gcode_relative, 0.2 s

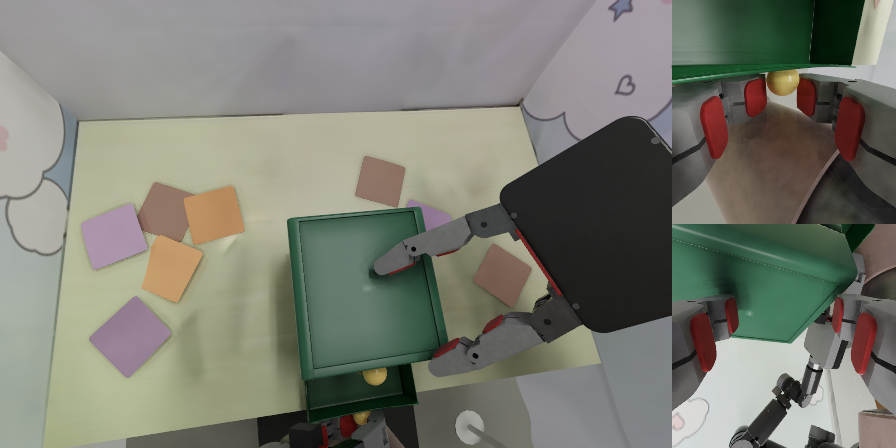R 274 -35 246, -26 61 -75, -94 -34 5, 106. L 104 -4 33, 3 -69 -72, 0 -72 69, 25. Camera 285 102 629, 26 -14 -95, -11 -99 12

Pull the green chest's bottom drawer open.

T1 G91 G1 X0.0 Y0.0 Z0.0 A0.0 B0.0 C0.0 S105.5
T2 G91 G1 X-3.6 Y-0.2 Z0.0 A0.0 B0.5 C-0.2 S24.4
